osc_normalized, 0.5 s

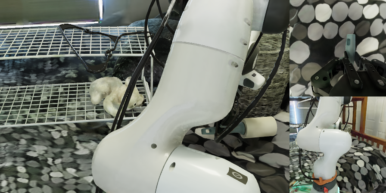R 598 166 388, -10 10 -99, 72 70 0, 23. Camera -400 -218 1081, 73 48 -49, 55 -83 0

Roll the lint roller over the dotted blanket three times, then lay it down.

[-0.002, 0.000, -0.001, 0.000, 0.000, 0.000, 1.00]
